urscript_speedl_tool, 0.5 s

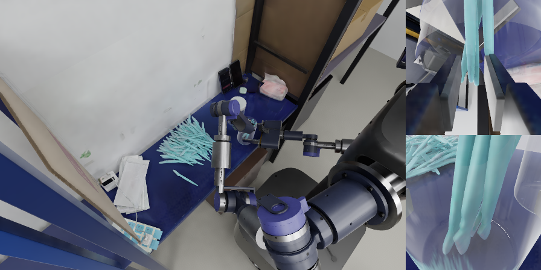R 227 1106 714, -92 28 26, 27 1 96, 90. L 230 1010 708, 59 74 32, -50 2 87, 17. Camera 1160, 0 84 54, 100 0 0

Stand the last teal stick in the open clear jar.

speedl(in_tool([-0.020, 0.008, -0.048, 0.00, 0.00, 0.00]), a=5) # right
rq_move(0) # right
speedl(in_tool([-0.023, -0.010, -0.074, 0.00, 0.01, 0.00]), a=5) # left
rq_move(151) # left
